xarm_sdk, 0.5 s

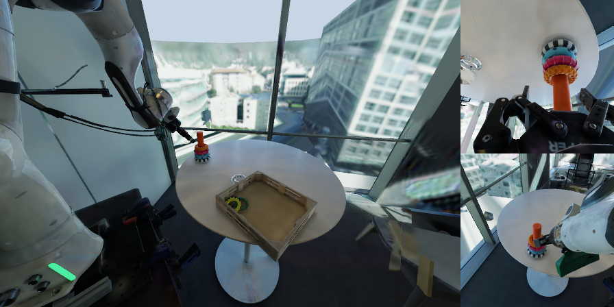R 526 325 166, 61 -9 -78, 11 99 -3, 88. Camera 202 -441 502, 55 69 -47, 78 -63 0
arm.set_servo_cartesian([526.0, 325.5, 165.9, -177.7, 38.3, 175.1])
arm.set_gripper_position(850)

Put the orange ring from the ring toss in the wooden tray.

arm.set_servo_cartesian([541.4, 346.8, 145.4, -179.3, 43.1, 173.7])
